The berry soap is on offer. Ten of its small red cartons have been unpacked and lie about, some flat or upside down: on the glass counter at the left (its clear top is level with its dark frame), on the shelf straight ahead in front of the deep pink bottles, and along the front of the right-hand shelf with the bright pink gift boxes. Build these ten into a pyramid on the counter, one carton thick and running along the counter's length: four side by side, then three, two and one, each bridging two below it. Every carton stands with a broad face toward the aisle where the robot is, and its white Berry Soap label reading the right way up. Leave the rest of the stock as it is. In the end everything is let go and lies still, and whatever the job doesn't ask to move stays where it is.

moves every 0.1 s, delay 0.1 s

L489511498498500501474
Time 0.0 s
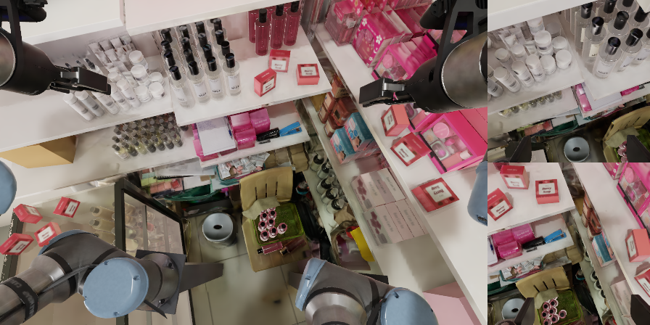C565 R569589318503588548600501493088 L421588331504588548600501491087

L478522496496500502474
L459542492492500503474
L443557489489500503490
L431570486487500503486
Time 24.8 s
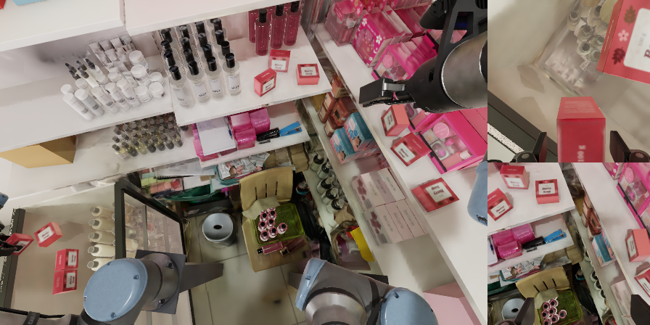C565 R569589318503588548600501493088 L267726264500600500582500443056

L500501499500500500460
L499500499500500500465
L500500499500500500467
L500500499500500500468
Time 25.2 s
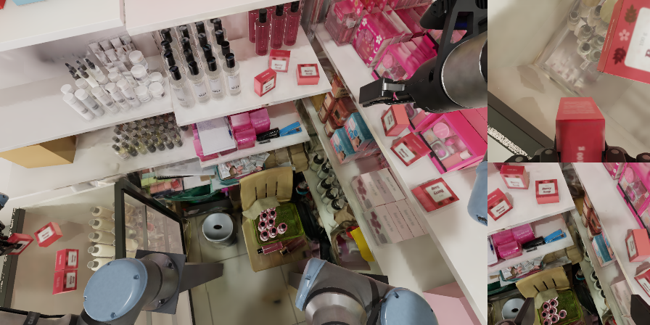C565 R569589318503588548600501493088 L267726264500600500582500443032

L500500499500500500468
hold
R498509512 L501488498
R496518523499499500500 L501476498
R492534543499498501500 L509471488499496500490
R489547559498497501500 L517469479499492500490
R486558572498497501500 L532476460498485501490
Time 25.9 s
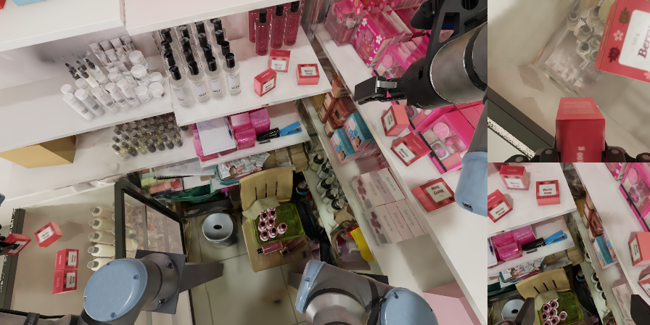C565 R568592324502588548600501494088 L267722263500600500582500443032

R483565580498496500500 L545482443498480501490
R482570584499497500500 L557488429498475502490
R481573586499497499500 L565492419498471502490
R480574587500497499500 L571494413497469503490
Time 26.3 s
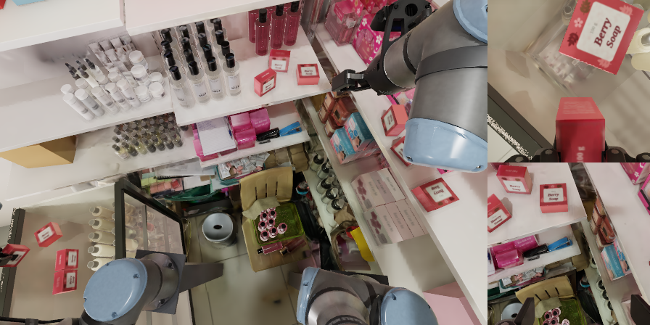C565 R565607342500589546600501497088 L277718251500600498590500456032

R480575588501497499500 L574496410497468503490
R480574589502497499500 L577497409497467504490
R480573589502497499500 L578497409497467504490
R482564584502498500500 L580498415497468504490
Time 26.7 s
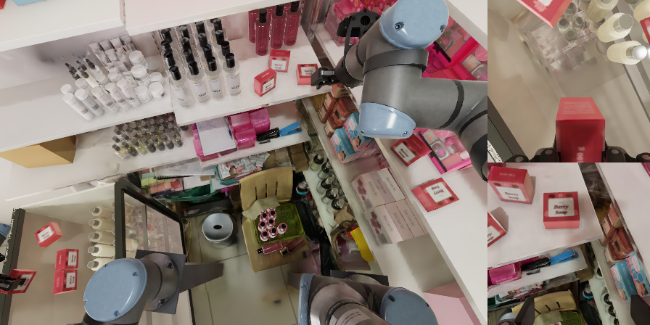C565 R560624363500588547600500499088 L294717229498600496598501482032

R483556579 L581498420497470503490
R485536573502498500500 L579500440499473502490
R486518568 L577501458501476500490
R489509559503499500500 L571504483504480499490
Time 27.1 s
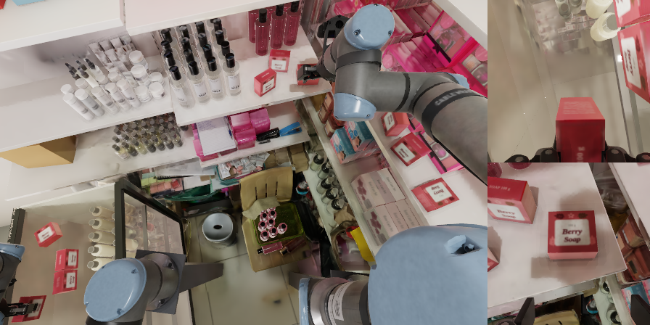C565 R556637381499588548600500501088 L311717212497600493600503504032

R491506550 L566507503506483498490
R494504535 L552512512506487498490
R497504522 L539516516506491499490
R498502512 L524514513504494499490
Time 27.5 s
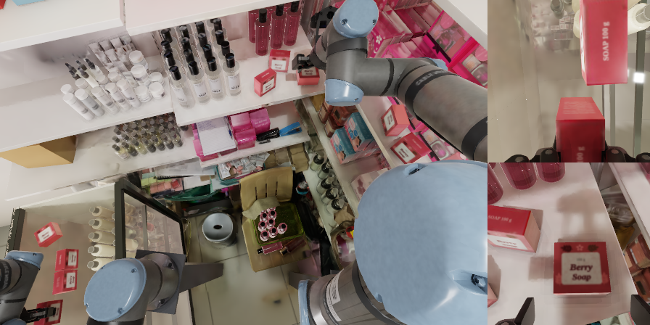C565 R554639395499587550600500502088 L329719209499600497598501522032

R499501506 L515511509503497499490
R499501503 L508506505
L504503503
L502501502
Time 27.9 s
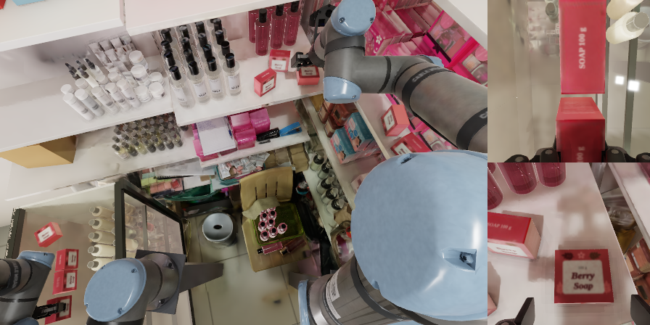C565 R553640397499587550600500502088 L334722211500600500597500525032

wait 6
R502511506 L499502502
R504522512500499499500 L499505504
R505533518 L499506506
R505540523 L499508506
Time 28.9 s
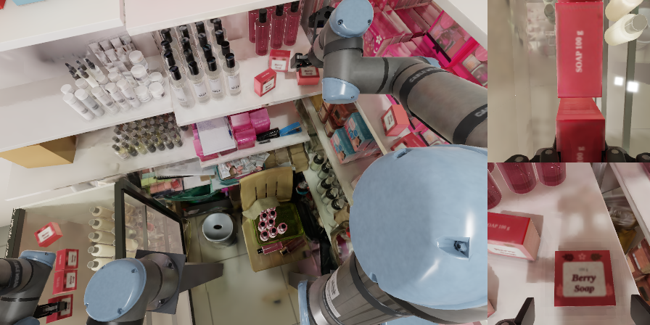C565 R553642399499587550600500502088 L334722212500600500597500525032

R504539522 L499508505
R503536520 L500507504
R502529517 L500506503
R501523514 L500505502
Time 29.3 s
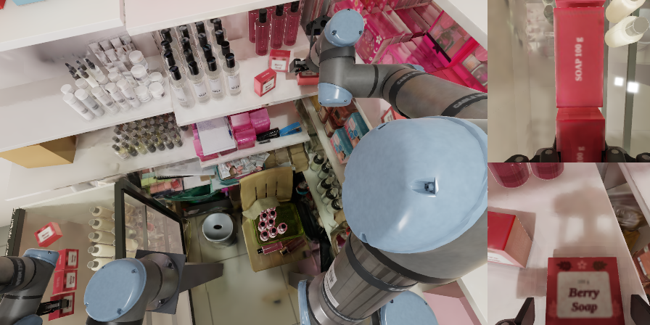C565 R554651404499587550600500502088 L334724213500600500597500525032

R501515509500500500460 L500504501500500500522
R501509506500500500460 L500504500500500500522
R501504503500500500460 L500503500500500500522
R500502501 L500502500500500500522
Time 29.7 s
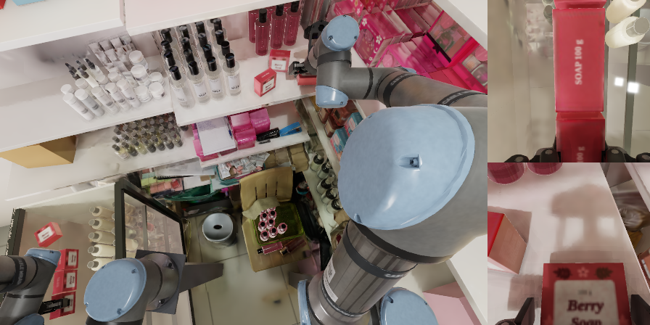C565 R554656406499587550600500502085 L334725214500600500597500525033

R500488500500500500460 L500489500500500500520
R500476499500500500460 L500476500
R493470488502498501460 L502463507500501499508
R487465478504496502460 L505455513500502499508
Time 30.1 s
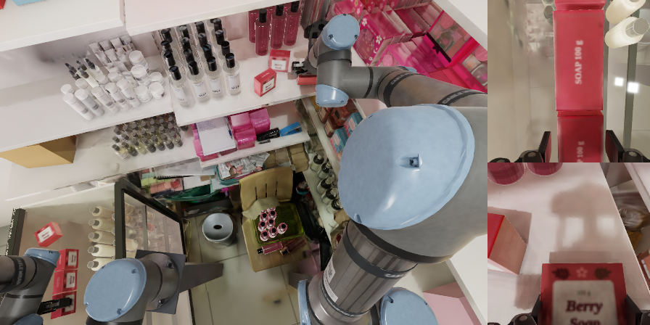C565 R554654406499587550600500502069 L334723214500600500597500525054

R473473457508492503490 L511451526501504497508
R460484439511488504490 L516449536502505496508
R444492426515485506490 L522448549503507494500
R432499418517483507490 L528447559504508493500
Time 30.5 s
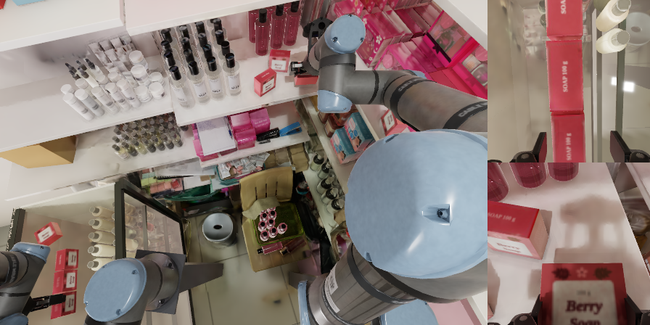C565 R549648398494584554600502508069 L336712219502600501597498523062

R420502419519482509490 L533447566504510492500
R411504421520481510490 L536447570504510492500
R403505428520480511490 L538448572504511492500
R397506433521480512490 L539449574504511492500
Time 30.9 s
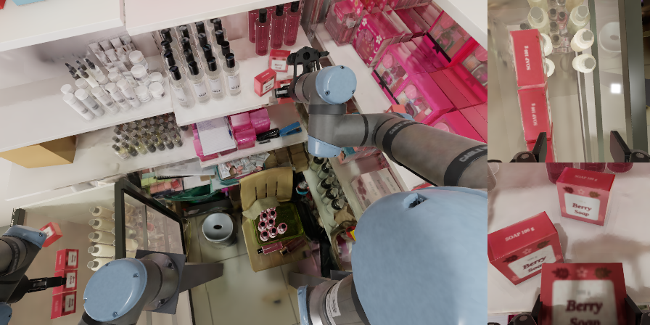C565 R534648381482575563598505521069 L341701232508600503598492516062

R393508438520480513490 L540449574504511492500
R390510442520480514490 L539449575505511492500
R389513444519480514490 L539448574505511492500
R388514446519479515490 L540448574504511492500
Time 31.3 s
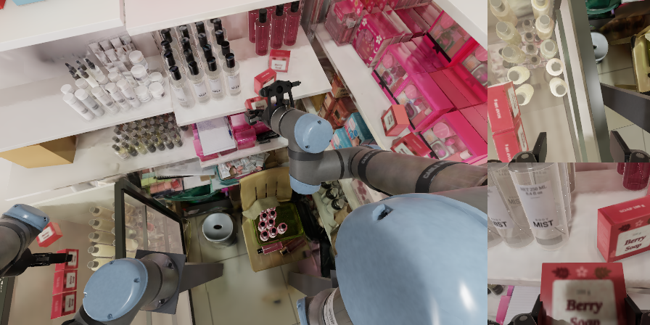C565 R505650364462559571591510540069 L352687253516599506599484505062

R388517447519479515490 L541447573504511493500
R388519448518479516490 L542447573504511493500
R387523451518478517490 L543446572504511494500
R387525453518478517490 L544446571504511494500
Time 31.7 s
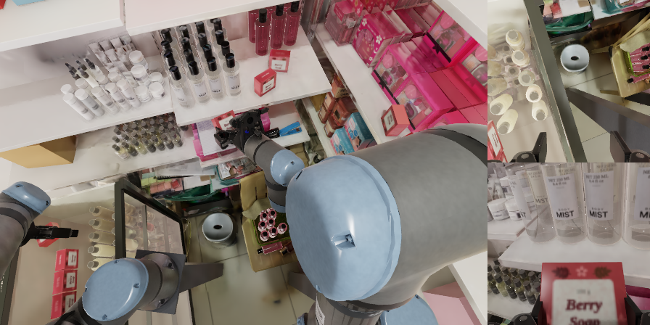C565 R481654354445544571582513555069 L360676268522597508598479497062

R387529455518478518490 L544446571504511495500
R388531456518478518490 L545446571504511495500
R388532457518478519490 L545448571504511496500
R388533457518478520490 L546450572503511496500
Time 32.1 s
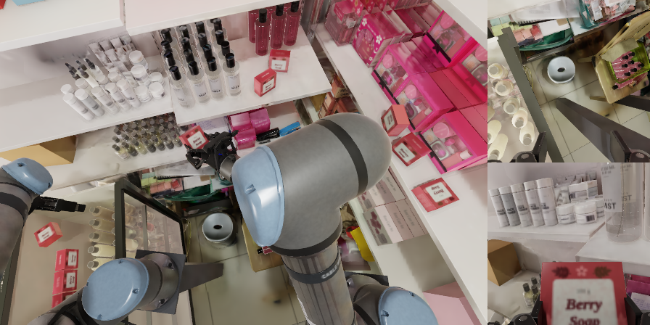C565 R451660342426522564567515573069 L371662288528596509595474486062

R388530456518478521490 L546458569503510497500
R387527455518478522490 L546465567503510498500
R394518456517480521490 L543477560502508499500
R401511458515482520490 L541487554502507499500
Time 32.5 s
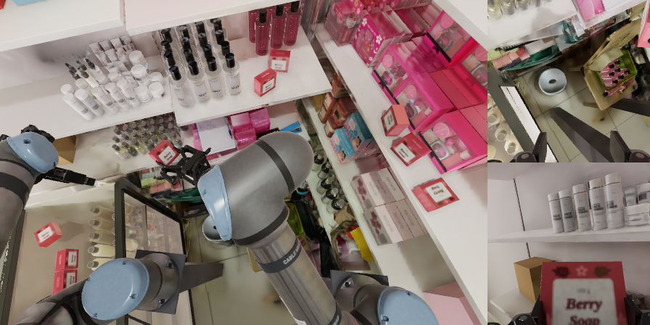C565 R423667332414499550550513586069 L382652305531595509593472477062

R417503463512485516490 L534499542501506500500
R432497469510488514490 L528508533501504500500
R454496478506492509490 L519509521
R471496486504495506490 L511507513
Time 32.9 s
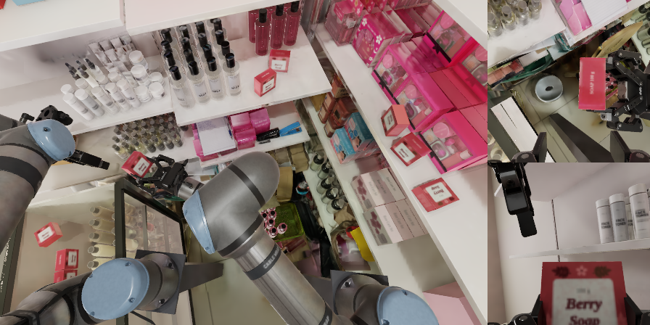C565 R402669323409481538536509593069 L391650316531595508592472472062

R484498492502497503490 L506505506
R492499496 L503503503
R496500498 L501501501
R498500499
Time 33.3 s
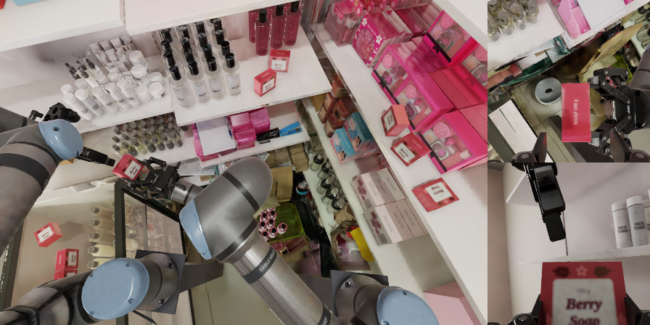C565 R397668321409477534533508594069 L393652318531595508591472471062

hold
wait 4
L504513501
L507526503
L511538505
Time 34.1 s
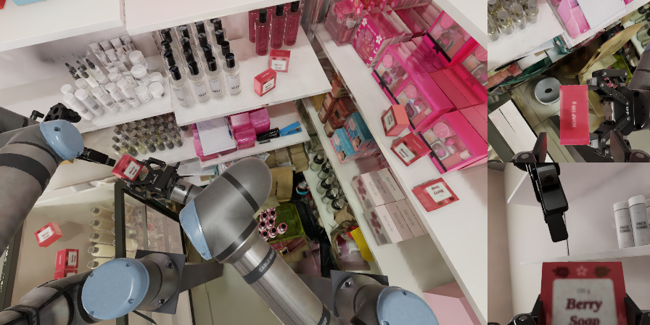C565 R396668321409477534533508594069 L393653319532595508591472471062

L514546506
L514545505
L514541504
L511533503
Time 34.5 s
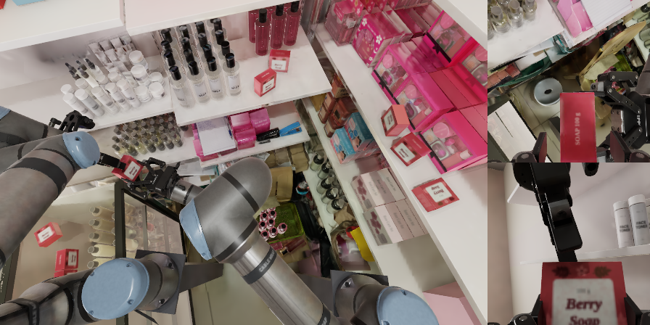C565 R397669321409477534533508594069 L395661320532595508591472471062

L509526503
L506517502500500500460
L504510501500500500460
L502505501500500500460
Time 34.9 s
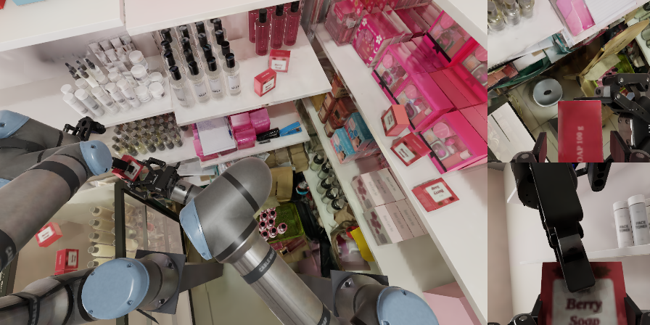C565 R397669321409477534533508594069 L398669320532595508591472471062

L501502500
L501501500500500500460
L500500500500500500464
L500500500500500500467
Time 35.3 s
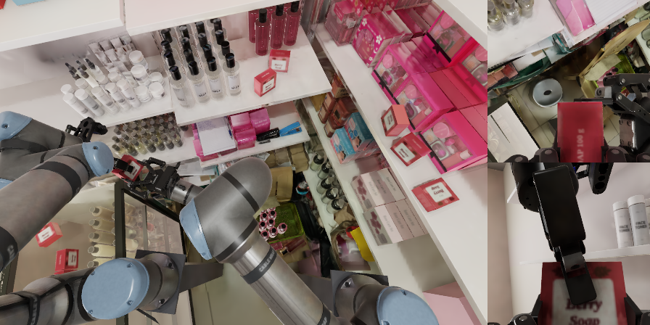C565 R397668321409477534533508594069 L398670321532595508591472471032

L500500500500500500467
R500500499500500500519 L500500500500500500467
R501500499500500500519
R512503495500500500519
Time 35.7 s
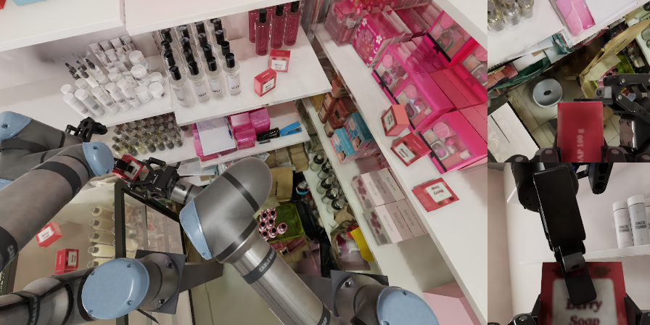C565 R397668321409477534533508594069 L398670321532595508591472471032

R523505491500500500519
R542510484500500500519 L494490497
R557516479500500500507 L489479494
R567519475 L479480480500498499490
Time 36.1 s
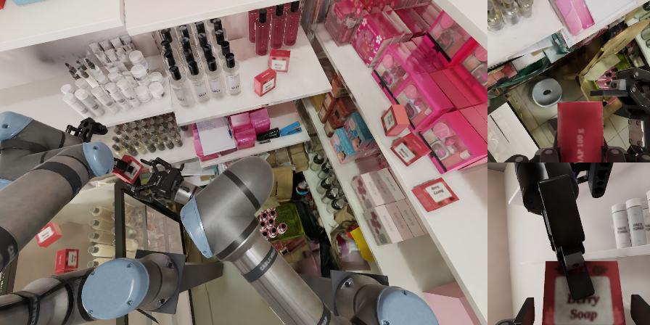C565 R402669319409476534533508594088 L398670320532594508591472471032

R572520473 L470484467500497499490
R566519475 L462500445500495498490
R558517478 L457513428500493498490
R541512484 L456526411500492498490
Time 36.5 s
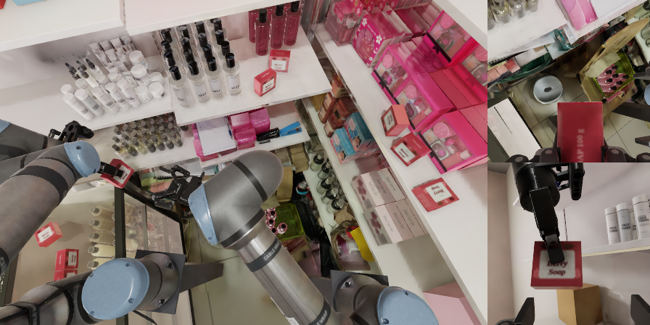C565 R418673313409476534533507594088 L392666313532594509592471473032

R526510490 L457534401500490498490
R515508494 L460539395500489499490
R508506497 L463542392500489499490
R504505498 L465543391500488501490
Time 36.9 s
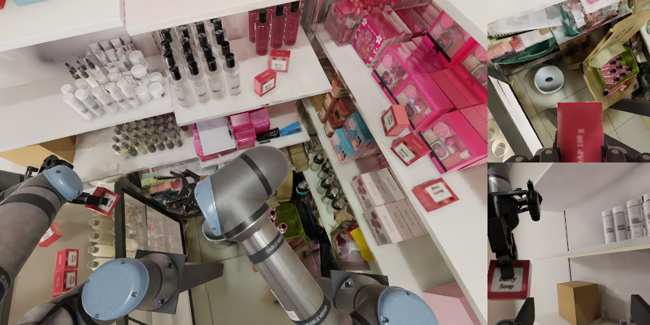C565 R426675310409476534533507594088 L381674290533594511593470480032

R502505499 L467544389500488501490
R501504499 L469544388499487503490
R500503500 L471543387499487503490
L472543386499487505490
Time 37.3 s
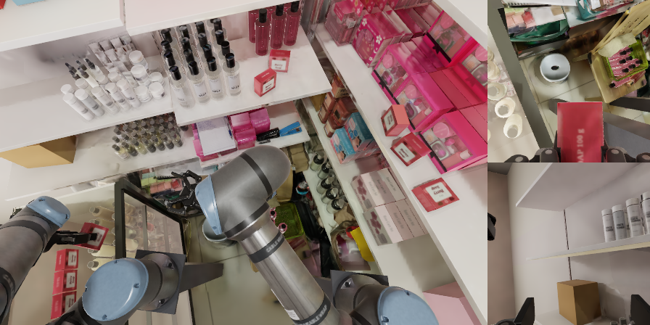C565 R426676310409476534533508594088 L372684264531594514595471490032

L474542386499487506490
L475542385499487507490
L476542384498486509490
L477541384498486510490
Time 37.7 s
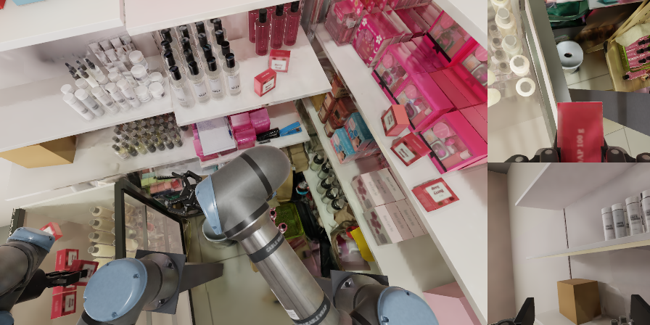C565 R426676310409477534533508594088 L366693240526595516597474499032

L477541383498486511490
L473539391499487512490
L470539399500487512490
L459538421502488514490
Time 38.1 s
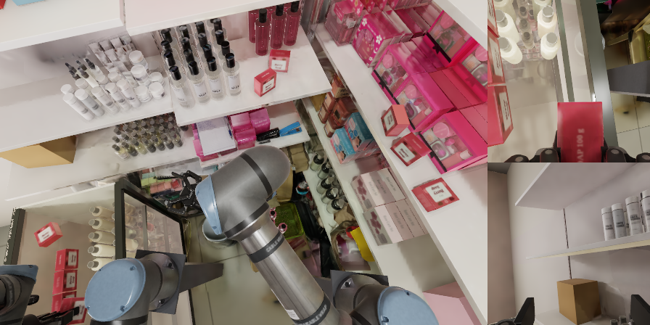C565 R426676310409477534533508594088 L359704210514597518598484512032

L448537441504488515490
L445537464506490514490
L445537481506491513490
L458535493505494509490
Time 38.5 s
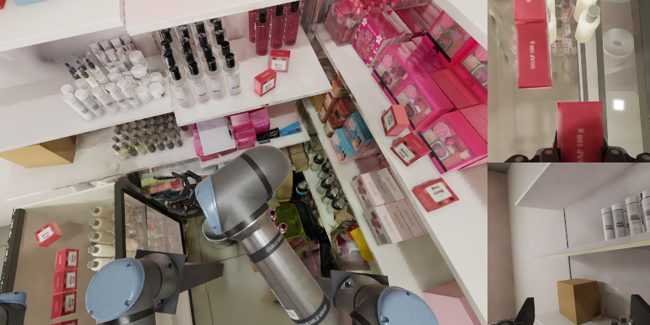C565 R426676310409477534533508594088 L348714194501598521598494521032

L470533500503496506490
L482527504502498504490
L489522506
L494516506
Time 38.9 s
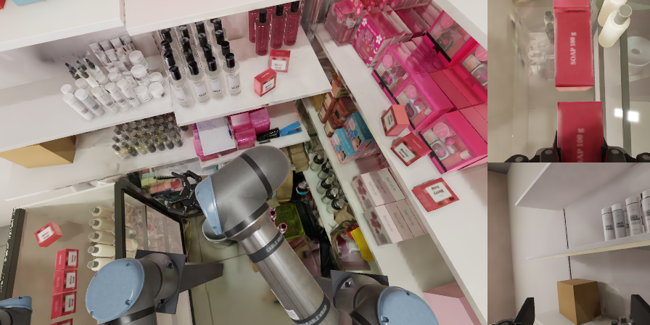C565 R426676310409476534533508594088 L340721193494597524597499525032

L496511504
L497508503500500500522
L498505501500500500522
L498503501500500500522
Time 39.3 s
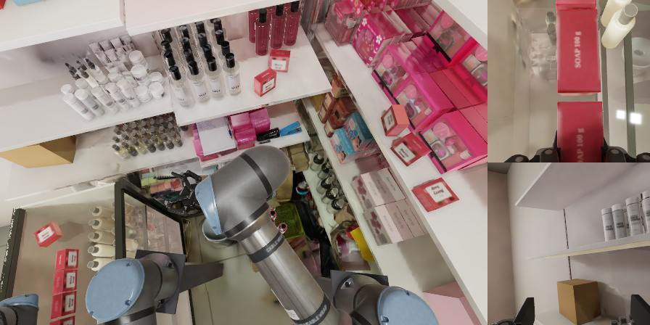C565 R426676310409476534533508594088 L339725194493597525597500525032

L498502500500500500522
L499501500500500500520
hold
hold
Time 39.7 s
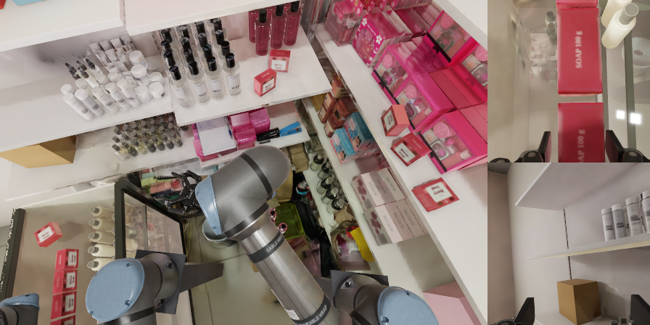C565 R426676310409476534533508594088 L339725195494597525597500525054

hold
L500485496
L501470492
L500460496500499499500
L498454500499498498500
L488460520497496494534
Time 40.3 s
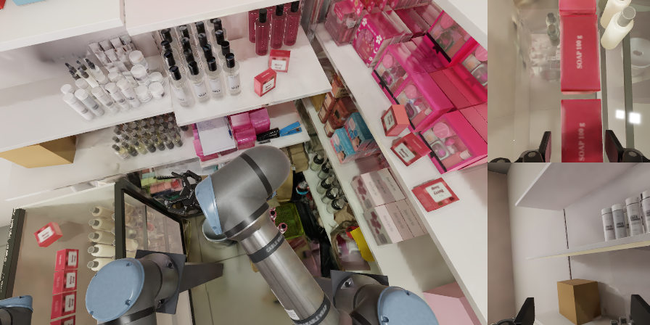C565 R426676310409476534533508594088 L339722194494597525597500525054

L479467539495494491534
L464476561492492489534
L453483578489490487534
L445489590487488487522
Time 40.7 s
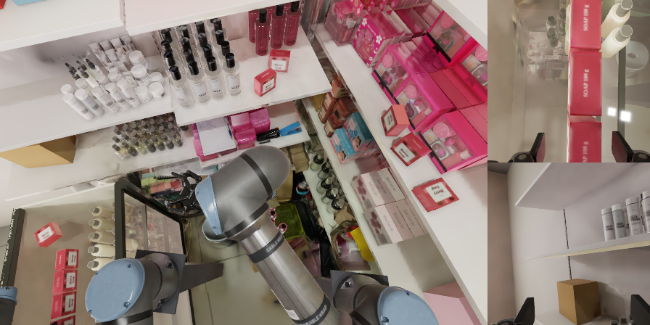C565 R426676310409476534533508594088 L334712202499598521595494530072

L441492597485487488507
L440495601484487489500
L440497604483487490500
L441498605482486492500
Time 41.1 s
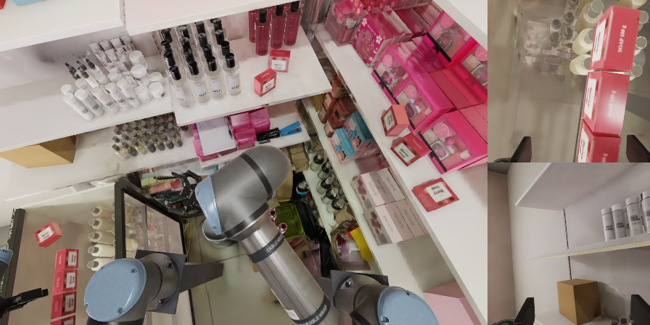C565 R426676310409476534533508594088 L321710221507599512591489539087

L441498606481486494500
L443499606481486495500
L444500607480486496500
L449501598482487498500
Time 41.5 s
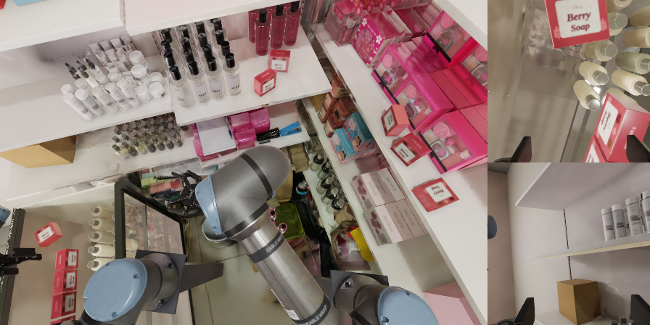C565 R426676310409476534533508594088 L305709249514599496584490553087

L454503590483488499500
L466510569486490500500
L476516551489493500500
L486515531493495500500
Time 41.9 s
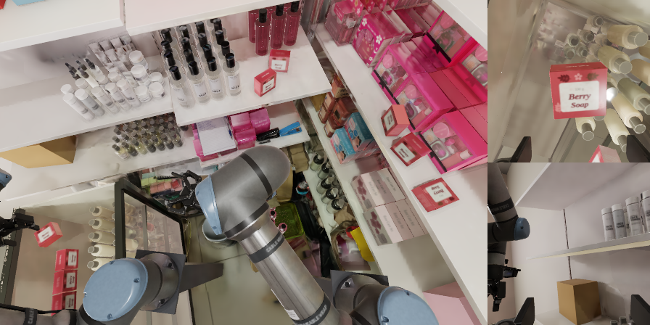C565 R426676310409476534533508594088 L293710271516597484578497562087

L493512518496497500500
L497507509
L499504504
L500502501
